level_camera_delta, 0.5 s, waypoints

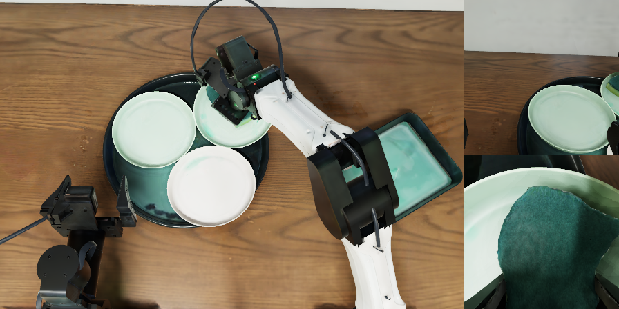R 6 855 448, -20 90 37, 60 -19 78, 53. L -231 726 218, 1 14 99, 100 -2 0, 95. Camera 901, 1 94 35, 100 -1 0

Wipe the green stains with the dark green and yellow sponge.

R515507485501504498459 L500500500
